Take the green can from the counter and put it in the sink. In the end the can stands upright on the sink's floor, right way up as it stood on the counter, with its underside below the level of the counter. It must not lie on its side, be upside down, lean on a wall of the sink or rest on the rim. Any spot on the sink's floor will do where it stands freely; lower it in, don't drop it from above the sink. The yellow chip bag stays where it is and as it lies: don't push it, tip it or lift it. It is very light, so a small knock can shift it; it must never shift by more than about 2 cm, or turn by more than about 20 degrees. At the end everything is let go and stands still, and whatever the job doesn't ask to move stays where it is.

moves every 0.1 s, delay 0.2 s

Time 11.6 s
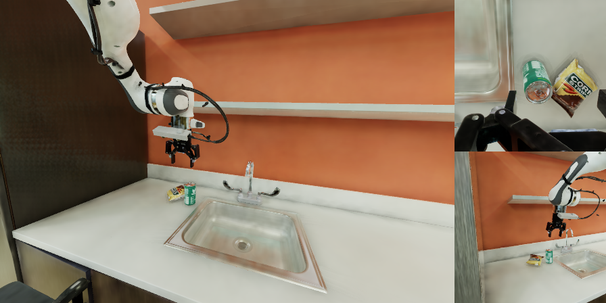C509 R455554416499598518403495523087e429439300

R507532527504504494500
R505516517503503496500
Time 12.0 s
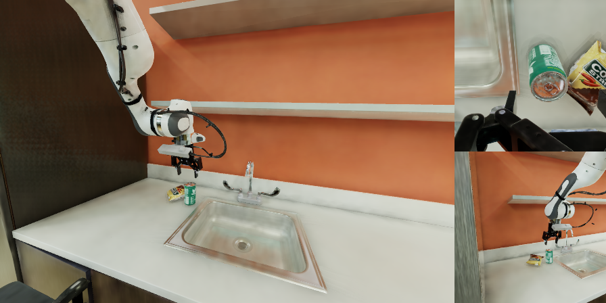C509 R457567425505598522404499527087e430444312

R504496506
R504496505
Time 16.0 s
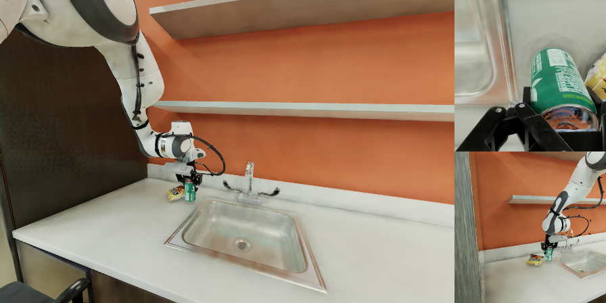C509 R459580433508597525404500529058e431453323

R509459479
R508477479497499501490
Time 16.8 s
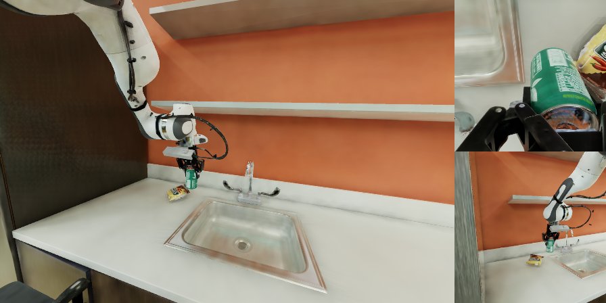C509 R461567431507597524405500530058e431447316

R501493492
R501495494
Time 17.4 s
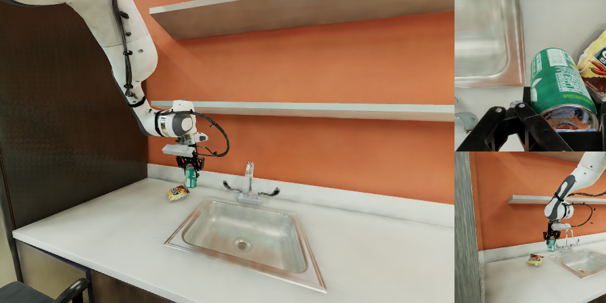C509 R461564428507597523404500528058e431445313

R500502503
R501501503
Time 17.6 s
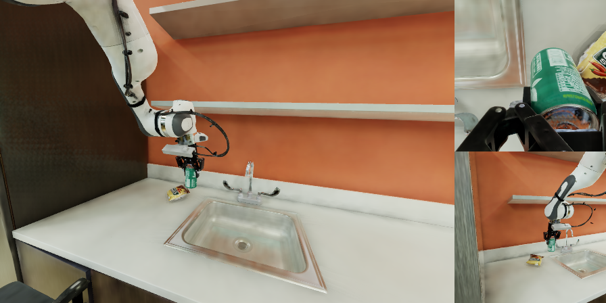C509 R461564427507597522404500528058e431445313

R501501503
R501501503
R501501503
R501501503
R507501496500501500490
R513501489500502500490
R529501472500506500490
R542501456500508500490
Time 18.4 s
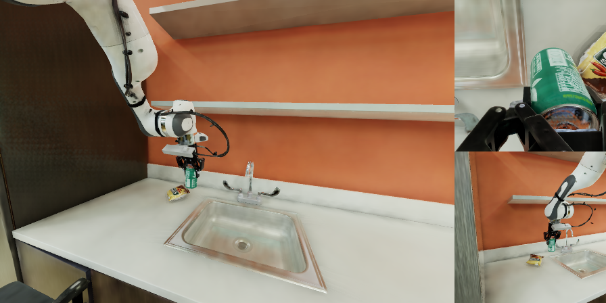C509 R462565427507597522404500529058e431445313

R552499441501511500490
R557495432502512500490
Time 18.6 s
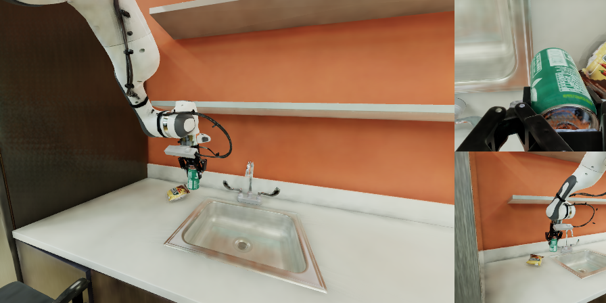C509 R468566423508598520406501533058e432444312

R556499429503512500490
R553503429503512500490
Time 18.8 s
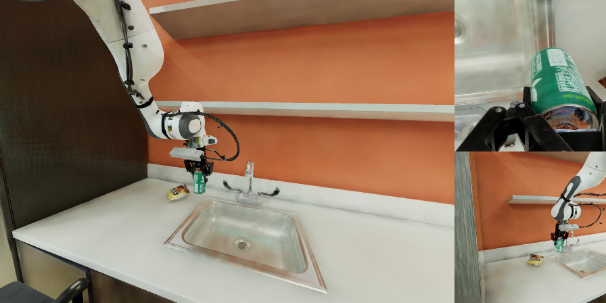C509 R478567414510598519408502539058e434443308

R544524438504512500490
R536544447504513500490
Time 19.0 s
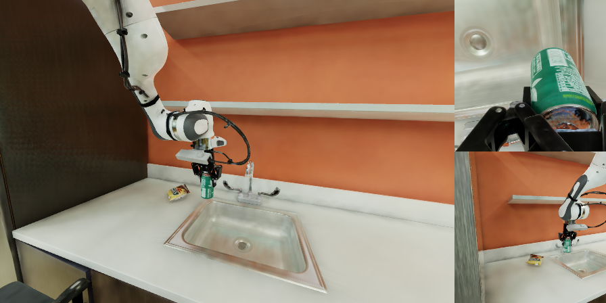C509 R489567403511598518411502545058e436441304

R521566465503511500490
R511581481502509499490
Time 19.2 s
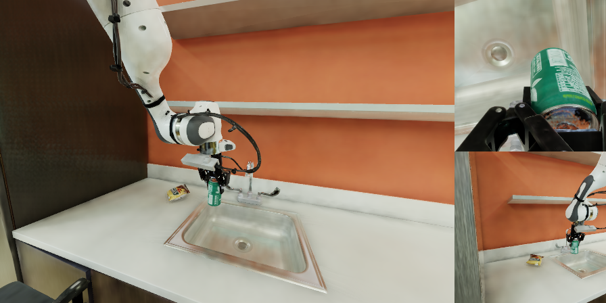C509 R496572394512598519414501551058e437441303

R505587495502505499490
R501587503502502499490
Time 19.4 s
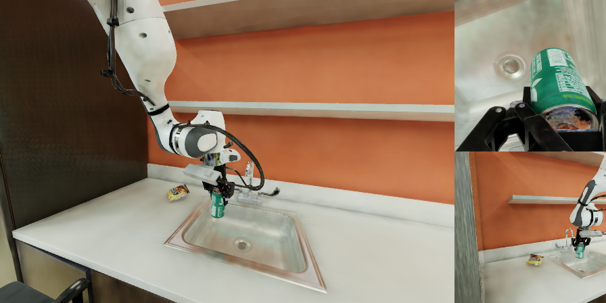C509 R498582388512598518417500556058e440444307

R502576506
R505563509
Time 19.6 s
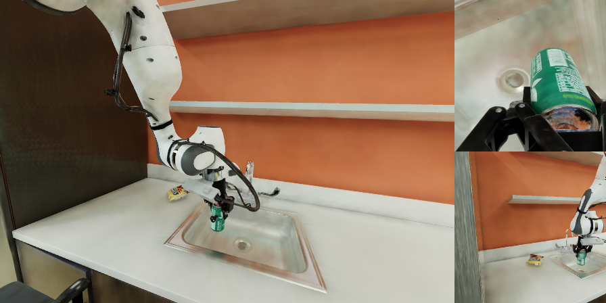C509 R497595387512598518418500557058e444449314

R506544511
R506530511503501499490
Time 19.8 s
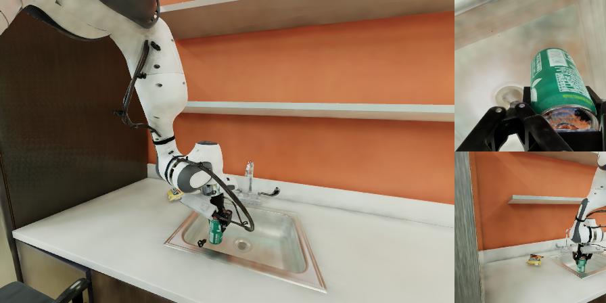C509 R497606386512598517418500557058e448455320

R505518510503501499490
R504512509
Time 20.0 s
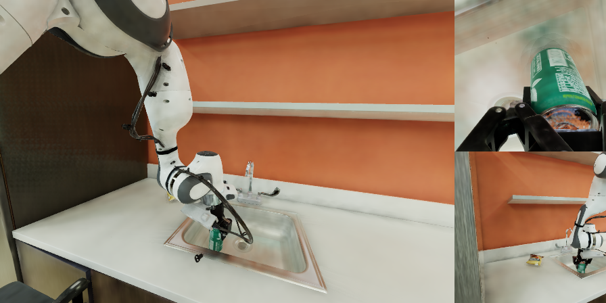C509 R498612387512598517418500557058e451459324

R503508507
R502506506
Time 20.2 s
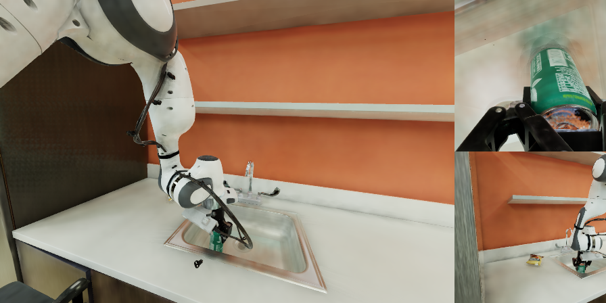C509 R498614387512598517418500557058e452461325

R501504506
R501503505
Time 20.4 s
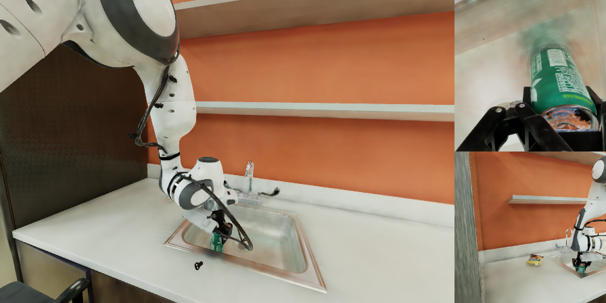C509 R498615387512598518418500557058e453462326

R501501505
R501501505
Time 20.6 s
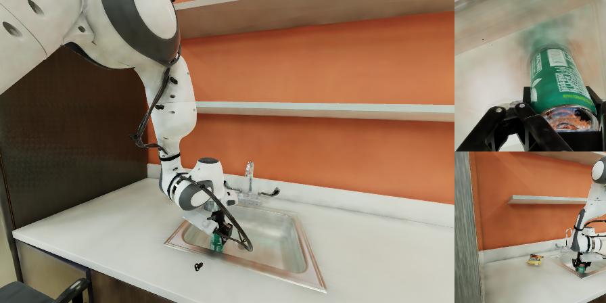C509 R498616388512598518418500557058e453462326

R501501504
R501501504
R501501503
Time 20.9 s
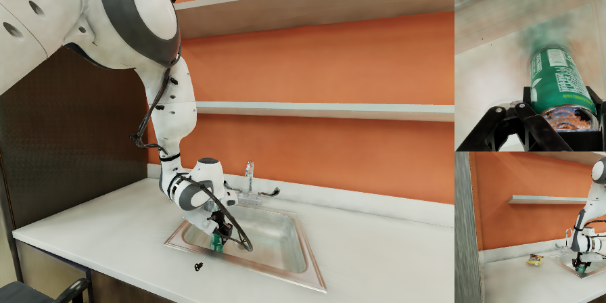C509 R498616388512598518418500557058e453463326

R501501502
hold
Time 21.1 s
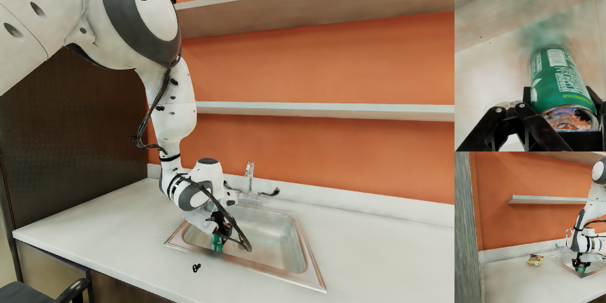C509 R498616389513597519418500558058e453463326

hold
R500501500500500500529
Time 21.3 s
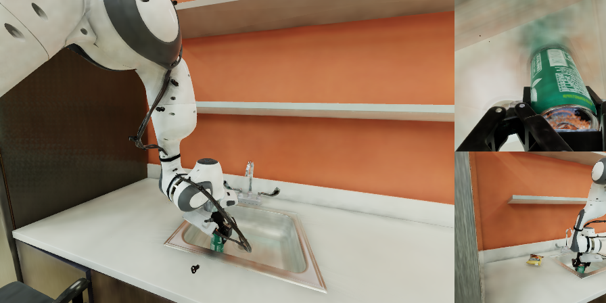C509 R499616389513597520418499558058e454463326

R499500500499500500529
R499500500499500500529
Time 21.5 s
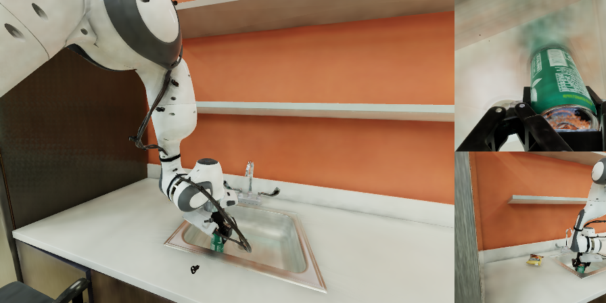C509 R499616389513597520418499558058e454463326

R499500499499500500521
R498494497499500500512
